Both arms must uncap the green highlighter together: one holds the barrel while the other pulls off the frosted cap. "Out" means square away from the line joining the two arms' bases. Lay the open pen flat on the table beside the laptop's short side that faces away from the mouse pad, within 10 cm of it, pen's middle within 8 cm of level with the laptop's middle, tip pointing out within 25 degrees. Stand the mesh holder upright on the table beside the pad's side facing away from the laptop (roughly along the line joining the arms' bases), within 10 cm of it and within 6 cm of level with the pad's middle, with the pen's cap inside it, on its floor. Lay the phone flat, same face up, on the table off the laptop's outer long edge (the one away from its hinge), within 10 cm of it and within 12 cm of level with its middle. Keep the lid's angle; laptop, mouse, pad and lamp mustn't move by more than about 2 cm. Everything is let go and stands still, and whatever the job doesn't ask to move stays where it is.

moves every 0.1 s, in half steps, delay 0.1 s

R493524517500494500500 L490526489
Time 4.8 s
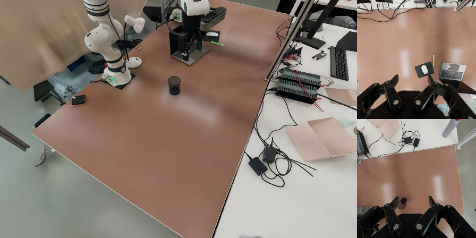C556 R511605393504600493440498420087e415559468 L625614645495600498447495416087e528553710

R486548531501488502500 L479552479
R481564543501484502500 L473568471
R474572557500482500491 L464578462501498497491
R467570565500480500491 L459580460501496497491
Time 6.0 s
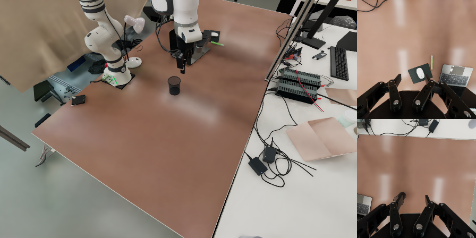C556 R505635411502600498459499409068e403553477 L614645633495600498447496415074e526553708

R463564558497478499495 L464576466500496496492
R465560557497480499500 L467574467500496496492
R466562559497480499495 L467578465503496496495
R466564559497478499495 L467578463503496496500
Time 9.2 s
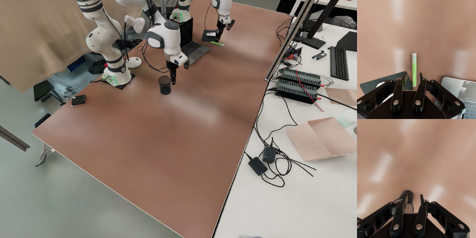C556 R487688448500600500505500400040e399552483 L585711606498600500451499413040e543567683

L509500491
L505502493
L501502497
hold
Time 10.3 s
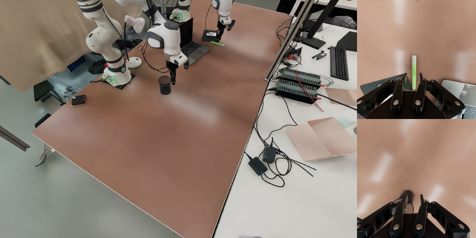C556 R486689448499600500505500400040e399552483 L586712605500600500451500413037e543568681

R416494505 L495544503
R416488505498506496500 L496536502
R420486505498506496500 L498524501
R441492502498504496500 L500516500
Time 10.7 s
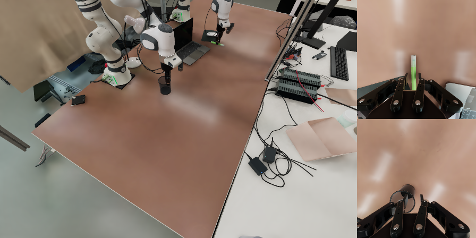C556 R477691449498600501503501400040e395551485 L586718605500600500450500413033e545571679

R462502499 L501510497
R478512495 L501510497
R488518493 L501512497
R491530491 L501512497
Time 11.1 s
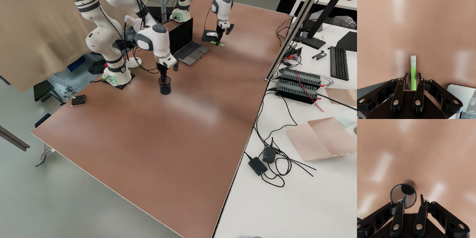C556 R472693451499600501502501400040e391551486 L586719605500600500450500413033e546572678

R493540490 L501514497
R495540489 L501516497
R497534488 L499520498
R497526488 L499522498500498500492
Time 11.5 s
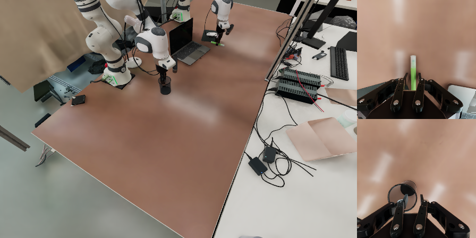C556 R471697451500600500502500400040e393551485 L586720605500600500450501413033e546572678

R498520487 L499526498498500501492
R498512487500500500488 L499528498499500503484
R500500500 L500500500500500500500
R500500500500500500504
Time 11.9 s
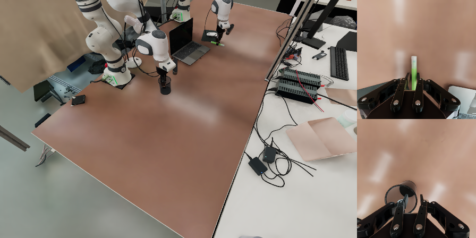C556 R471700451500600500502500400033e396551484 L586720605501600501451501413022e546572678

R500498500500500500512 L497500499500500500508
R500498500500500500510 L496488502500500500509
L498488501500500500509
L498488501
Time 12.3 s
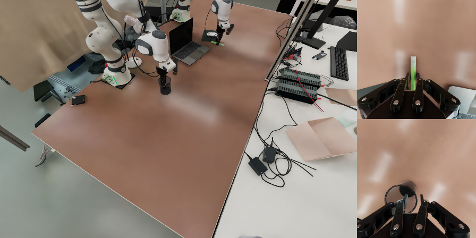C556 R471700451500600500502500400040e396551484 L586720605501600501451501413025e546572678

L497488504
L497488504
L495490504
L495490504
R498500492500502500488 L493504503500500500482
R498500486500502500488 L489516501500500500482
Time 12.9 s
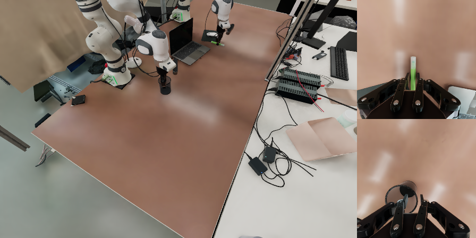C556 R471700451500600500502500400039e396551484 L587719605501600500451501413026e546572678

R498500486500500500479 L489514501500500500475
R499502489500500500489 L490510503500500500487
R501500493500500500481 L494478505500500500487
R503500496500500500491 L496448506500500500487
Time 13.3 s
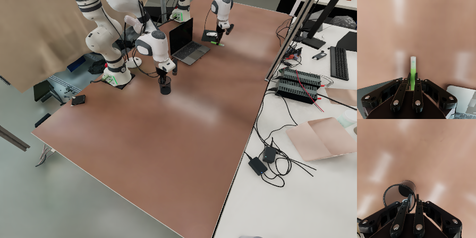C556 R471700450500600500502500400017e396551484 L586719604501600500451501413014e545572678

R503500496500500500492 L496434506
R503500496500500500492 L495412509
R503500496500500500492 L489400510
R503500496500500500493 L486408511
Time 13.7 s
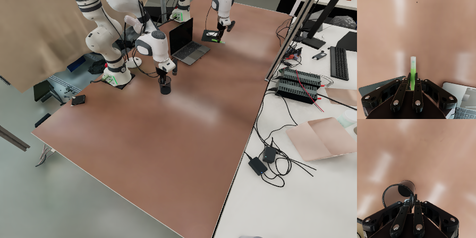C556 R471700450500600500502500400007e396551484 L587711604503600501451502413014e543569681

R501500497500500500494 L484436512501498506490
R501500497500500500494 L482468513499498507490
R501476497500500500494 L480492514498498510490
R501456497 L480504514498500510490
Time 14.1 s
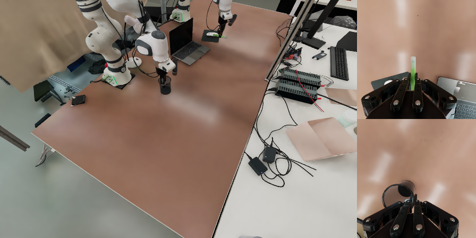C556 R471700450500600500502500400006e396551484 L588701603505600501451504413014e539564685

R499442498 L481506511498500510490
R495444503 L482504509497500508490
R489442505 L487500506498502505490
R486446507 L494498505
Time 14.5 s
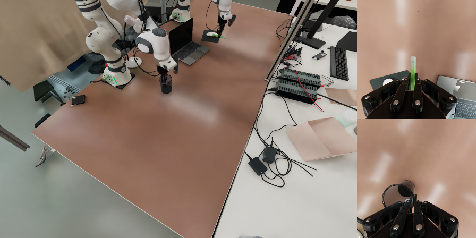C556 R473695449500600500502500400006e393551485 L586702605502600501452502412014e539564685

R486452507 L497496504
R486456507 L498494501
R486460507 L500496500
R487462506
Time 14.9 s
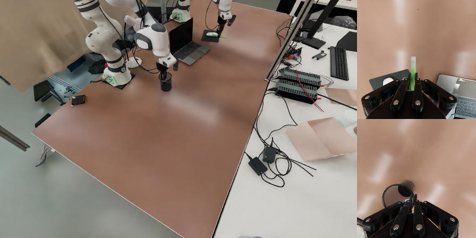C556 R472690449501600500502500400006e389551487 L585702605501600501451501413014e539564686

R487464506
R487464506
R487468506
R487474506
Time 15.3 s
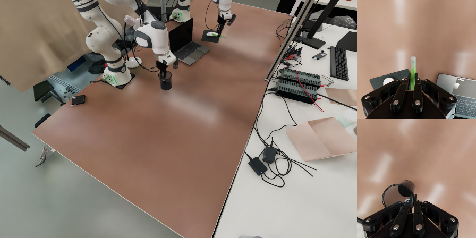C556 R472688449501600500502500400006e387551488 L585701605501600501451501413014e539563686

R487478506
R486482507
R486484507
R489484505
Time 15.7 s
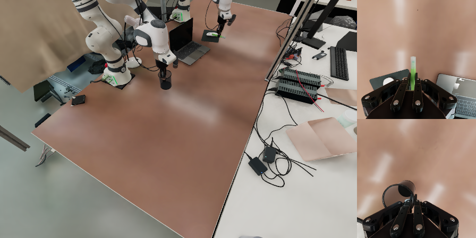C556 R472686449500600500502500400006e385551489 L585701605501600501451501413014e539563686

R493488503
R495494503
R495500503
R496506502
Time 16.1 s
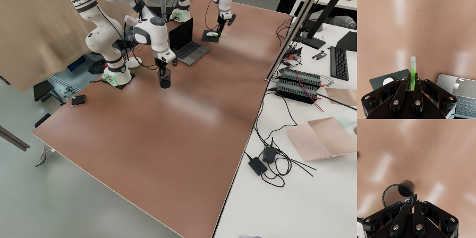C556 R471684449500600500502500400006e383551490 L585701605501600501451501413014e539563686

R496508502
R500506500
hold
R504502498
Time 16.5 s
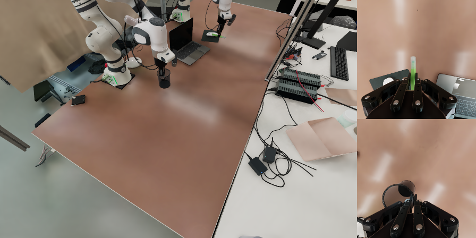C556 R470684450500600500502500400006e382551490 L585701605501600501451501413014e539563686

R504502500
R504502500
R504502500
R504502500
R504502500
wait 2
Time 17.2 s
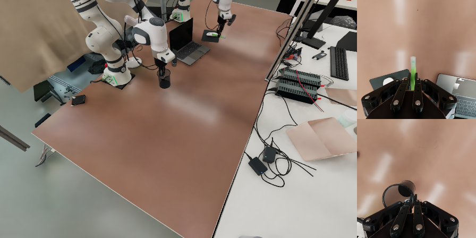C556 R471684449500600500502500400006e382551490 L585701605501600501451501413014e539563686

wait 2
R520502524500512500494 L500496491500510500490
R540502547500522500494 L498490483498522501490
R555500564501530502494 L499486479498530501490
R567502579501536502494 L500480471497534499490
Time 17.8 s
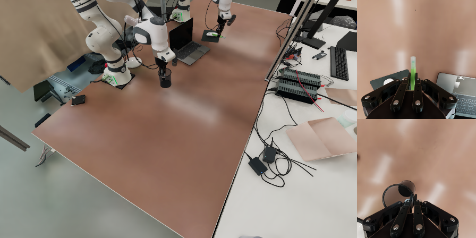C556 R472684452501600499497499400006e383551490 L585701605501600500446501416014e538563686

R575502582503540501494 L500476467497536499490
R576504579505540502494 L500474467497536499490
R578506578505540502494 L500474469497536499490
R579506577505540502494 L503474470498536501490
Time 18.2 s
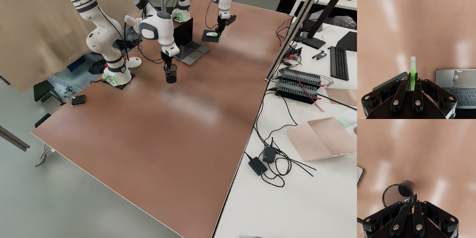C556 R481683463501600498480499402006e386551491 L584699601502600498432500427014e538563686

R577506576505540502494 L504474471500536500490
R578506580505540502494 L505474473500536500490
R578506584505542502494 L505474473500536500490
R576506583505540502494 L506476475500536500490
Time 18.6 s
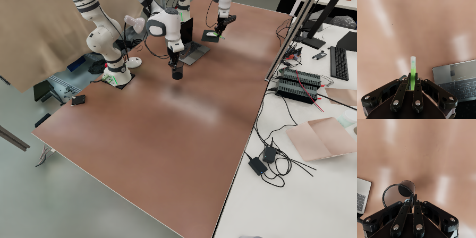C556 R490683473501600498462499407006e392551491 L584697597502600496420499440014e538563686

R576506585506540504494 L506476475502536499490
R576506583506540504494 L506476475502538499490
R574506580504540505494 L506476475502536499490
R572506581504540505494 L507476472502538499490
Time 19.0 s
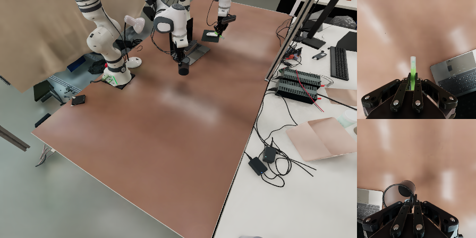C556 R499683484502600499446500416006e399552490 L583694593502600494411499455014e538563686

R572506581503540505494 L508476472502538499490
R569504578501538506494 L509478473502536499490
R569504578502538508494 L509480473502536499490
R571504579502538508494 L508482472502538499490
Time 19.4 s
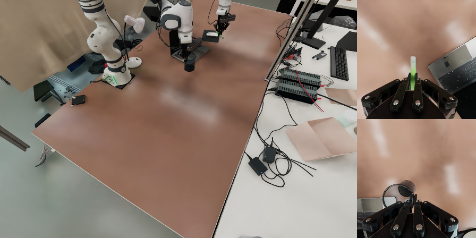C556 R509683495503600500431502428006e406553489 L583690590501600493404499472014e538563686

R569504575502538508494 L508482472502538499490
R570506577501538506494 L510482471502538499490
R571506579501538506494 L512480470502538499490
R568506576501538506494 L513480472502536499490
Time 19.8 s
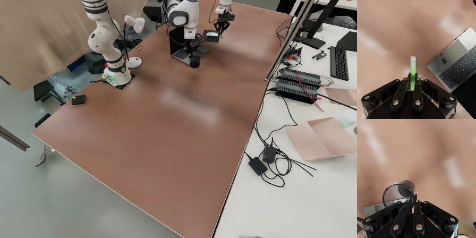C556 R518683505503600500419502442006e414556489 L582688587500600492400499490014e539564686

R569506578501538506494 L512480470502536499490
R571504579501540506494 L510480471500538500490
R569504575501538506494 L510482471500536500490
R570504577501538506494 L512486479502526499490
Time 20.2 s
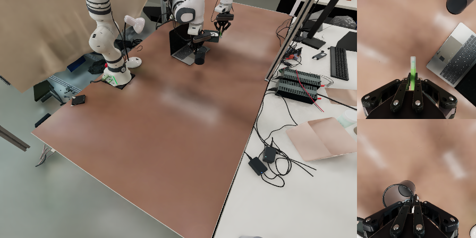C556 R527683516503600500409503458006e423559490 L582685583499600491400500508014e540564686

R572506576499540507494 L513492485502516499490
R570506573499538507494 L511494490504508500490
R570526568499536507494 L513496494504506500490
R564540560499534507494 L513496494
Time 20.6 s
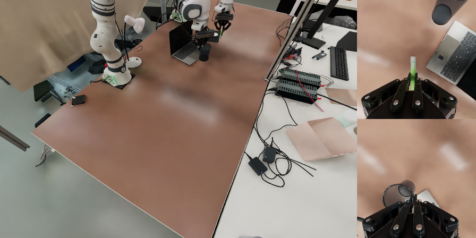C556 R536682528502600501403502474006e431564492 L582685581498600490401500516014e541565685

R549542543498526505494 L513496494
R534552524498518505494 L511496495
R520552510498512505494 L507498497
R514548502497508504494 L504500498
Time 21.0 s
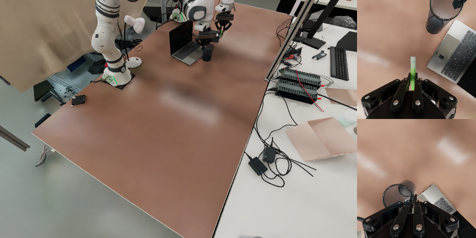C556 R541689534501600501401501485006e439570495 L583684581498600492402500518014e542566685

R514542502498506501494
R513536505
R514532506
R512526506
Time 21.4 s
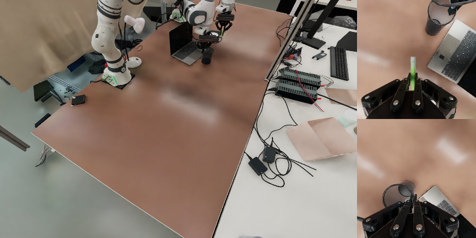C556 R542694534500600501401500486006e442572495 L584684581498600492402499518014e543566685

R512524506
R512524506
R510524506
R510522506
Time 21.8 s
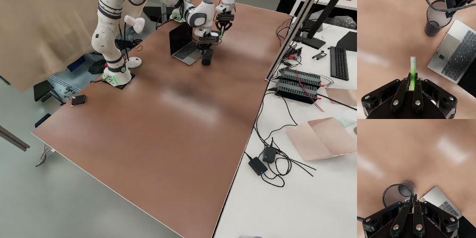C556 R542697534500600501401500486006e443574495 L583684580498600492402499518014e543566685

R510518506
R509512505
R511508504
R511506504
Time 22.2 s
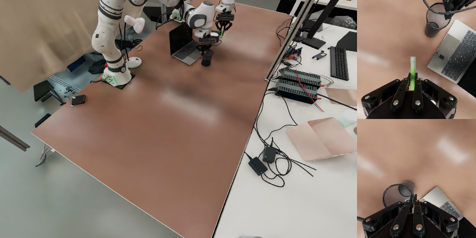C556 R542699534500600501401500486006e444574495 L583684580498600492402499518014e543566685

R511506504
R509506505
R507506505
R504504505
